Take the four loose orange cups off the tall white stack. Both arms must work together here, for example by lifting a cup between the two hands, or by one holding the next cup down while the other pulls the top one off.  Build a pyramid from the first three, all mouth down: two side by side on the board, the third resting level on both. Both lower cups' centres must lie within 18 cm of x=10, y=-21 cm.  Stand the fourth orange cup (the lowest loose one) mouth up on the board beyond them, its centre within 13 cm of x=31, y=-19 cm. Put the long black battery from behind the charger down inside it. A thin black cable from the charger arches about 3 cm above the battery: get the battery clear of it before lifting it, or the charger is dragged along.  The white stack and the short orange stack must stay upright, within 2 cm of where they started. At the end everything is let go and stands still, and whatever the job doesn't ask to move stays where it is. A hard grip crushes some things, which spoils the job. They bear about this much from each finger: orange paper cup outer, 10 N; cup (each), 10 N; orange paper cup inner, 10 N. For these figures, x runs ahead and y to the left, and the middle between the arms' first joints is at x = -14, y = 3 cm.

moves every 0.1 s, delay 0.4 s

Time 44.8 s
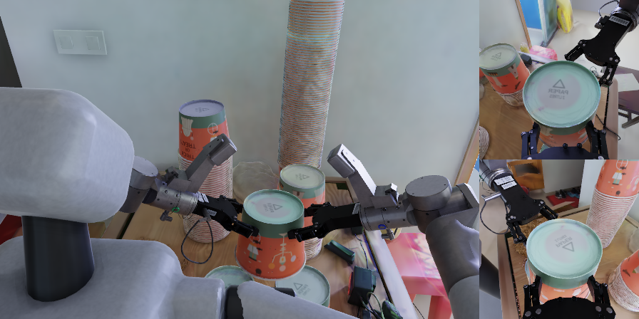C530 R530628391422550538545502589071e571597286 L509628392580554526532499405071e381608396

R494518494e499490501 L499519493e500517498
R495513495 L500513495e500515497
R496513498 L501513497
R501504495 L496505495
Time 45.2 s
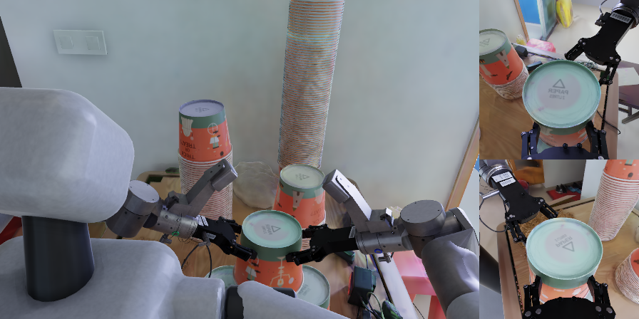C530 R529639387423552538545502589071e569595282 L508639388579556526532499405071e381613395

R506494494 L490494494
R512486495 L488484497
R516483496 L487481500
R511488498 L492487502
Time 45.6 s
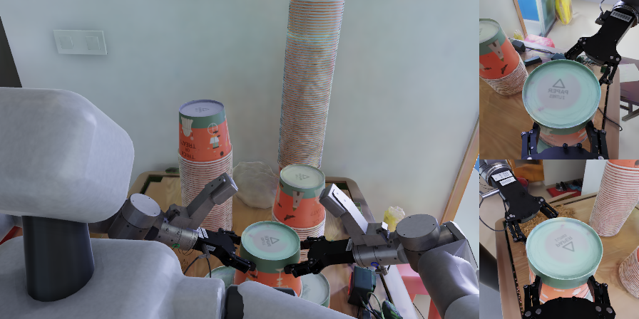C530 R529645385423552537544502590071e569593283 L507645387578557525531498405071e380618394

R506496501e499494499 L497495503
R503499501e500494501 L498500503
R503500500 L499500503
R503499500 L499500503
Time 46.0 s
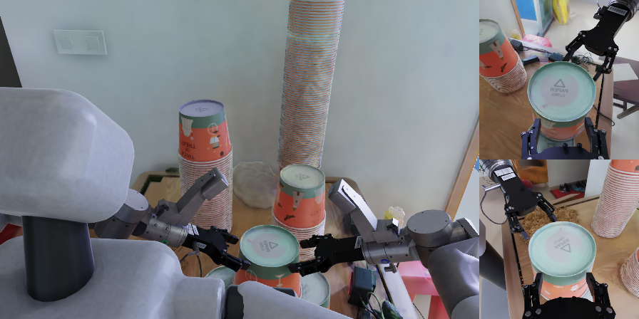C530 R531641383422551535543503590071e568593281 L503640384579557523530497405071e378616394

R503499500 L499500504
R502500501 L499500503
L499500502
hold
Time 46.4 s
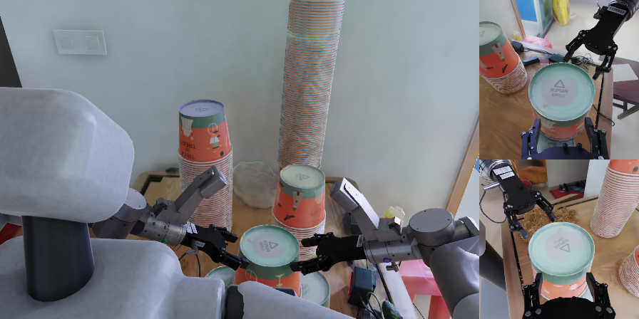C530 R532640383422551536543503590071e568591281 L503639384579557524530497405071e377616394

hold
hold
R503493506503497498460 L498494507504503501460
R505487512507494496460 L496487513508506503460
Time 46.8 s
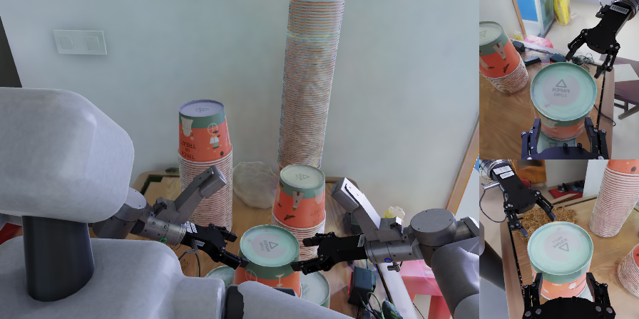C530 R532640383422552536544503590071e568591281 L503639385579557524531498405071e377616394

R506481519512492494460 L494480522511507504460
R508477523514491494461 L494476525514509504461
R505477523516491494473 L490477526515508503473
R501479522516491494491 L486479523515508503490
R497482518516491494500e506501514 L481482520516508503500
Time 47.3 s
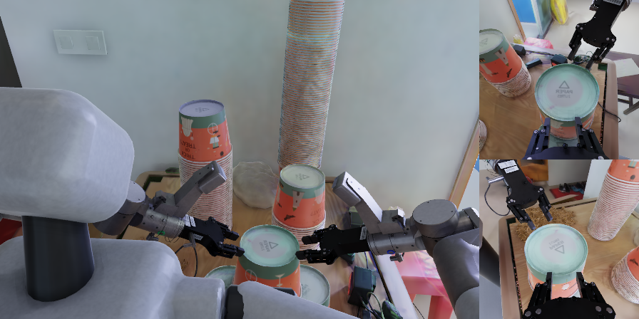C530 R534637386423552536539495592033e570593284 L502636388579557523524506403033e374612394

R494483517517491495500e504499512 L479484519517508502500
R493487514516492495500 L477488515516508502500
R491488514516493495500 L476488514516507502500
R490487513517493495500 L475488514517506503500
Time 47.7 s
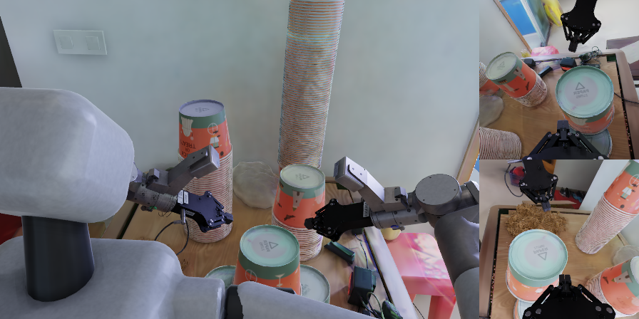C530 R536628395423551537525470592000e573596291 L497627397579556525510529405000e367604392

R488487512517493495500 L474489513517506503500
R487488512517493494500 L474490512517506503500
R486488511517493494500 L473491512517506503500
R486488511517493494500e502499506 L473491511517506503500
